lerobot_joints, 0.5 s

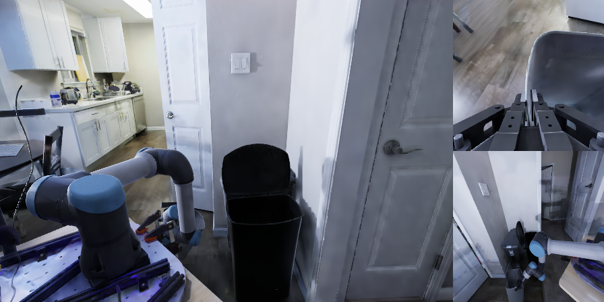R joints -155 7 83 -215 -51 -23, 439 523 413, 15 76 -63, 90 -37 -24, 4. Camera -131 -569 1262, 69 65 -33, 68 -73 -2
{"j1.pos": -155.0, "j2.pos": 6.6, "j3.pos": 82.7, "j4.pos": -215.2, "j5.pos": -51.2, "j6.pos": -23.1, "grip.pos": 5}

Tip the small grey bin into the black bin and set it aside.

{"j1.pos": -143.3, "j2.pos": 16.2, "j3.pos": 73.8, "j4.pos": -215.8, "j5.pos": -66.1, "j6.pos": -38.1, "grip.pos": 0}
